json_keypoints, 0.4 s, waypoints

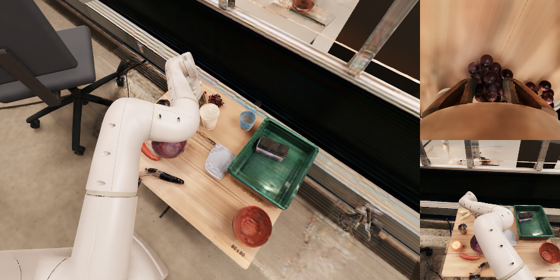R 779 158 20, 12 -28 -95, 93 37 1, 56. Camera 331 -265 876, 35 29 -89, 64 -77 0
{"arm": {"points": [764.3, 191.5, 134.2, 743.2, 143.8, 19.6, 814.0, 171.9, 20.2]}}

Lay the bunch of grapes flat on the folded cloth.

{"arm": {"points": [764.4, 192.2, 133.5, 761.5, 151.1, 19.4, 794.7, 164.0, 19.5]}}
